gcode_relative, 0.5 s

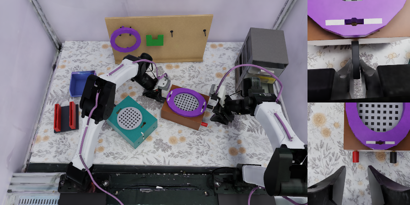R 249 -210 136, 25 72 -65, 94 -34 -1, 36. L 381 5 45, -28 -70 -65, -93 37 0, 10. Camera -173 12 972, 50 2 -87, 1 -100 -2

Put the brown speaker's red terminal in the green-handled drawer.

T1 G91 G1 X0.0 Y0.0 Z0.0 A0.0 B0.0 C0.0 S35.8
T2 G91 G1 X0.6 Y-0.9 Z0.0 A0.0 B-0.4 C-0.3 S0.0
